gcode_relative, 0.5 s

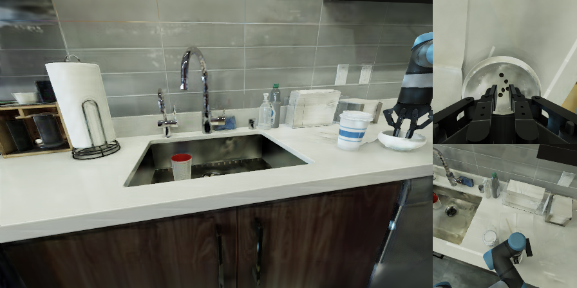R 345 -304 49, 0 0 -100, -99 -13 0, 18. Camera 135 530 239, 84 -43 -33, -47 -88 -4

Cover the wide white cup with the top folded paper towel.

G91 G1 X71.2 Y-13.7 Z81.3 A0.0 B-2.0 C-6.1 S43.3
